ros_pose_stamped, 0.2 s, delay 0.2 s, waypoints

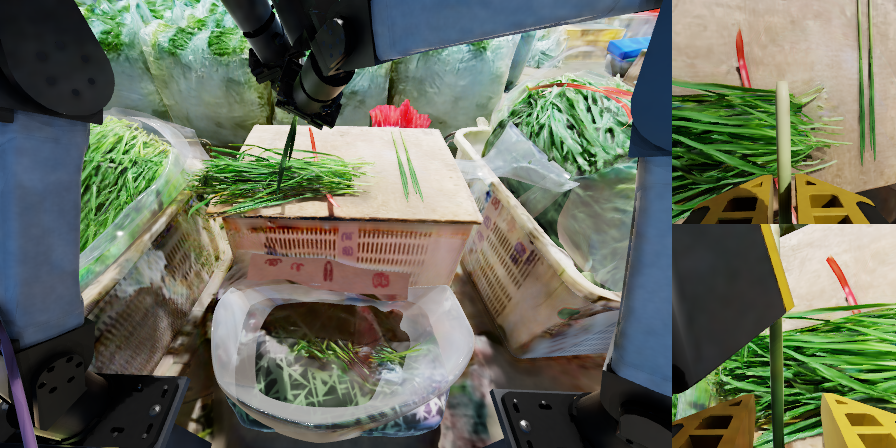R 427 83 207, 72 36 -59, 4 -87 -49, 29. L 487 92 224, 43 -32 -84, -2 -94 35, 7. Camera -73 -1 404, 72 2 -69, 4 -100 0
right_pose: {position: {x: 0.4272, y: 0.0831, z: 0.2065}, orientation: {x: -0.887, y: 0.084, z: -0.385, w: 0.240}}
right_gripper: {position: 0.0294}
left_pose: {position: {x: 0.4866, y: 0.0917, z: 0.2236}, orientation: {x: 0.960, y: 0.030, z: 0.219, w: 0.173}}
left_gripper: {position: 0.0068}

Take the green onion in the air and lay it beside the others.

right_pose: {position: {x: 0.4302, y: 0.0862, z: 0.2097}, orientation: {x: -0.881, y: 0.087, z: -0.392, w: 0.250}}
right_gripper: {position: 0.0065}
left_pose: {position: {x: 0.4876, y: 0.0912, z: 0.2228}, orientation: {x: 0.960, y: 0.026, z: 0.221, w: 0.172}}
left_gripper: {position: 0.0040}
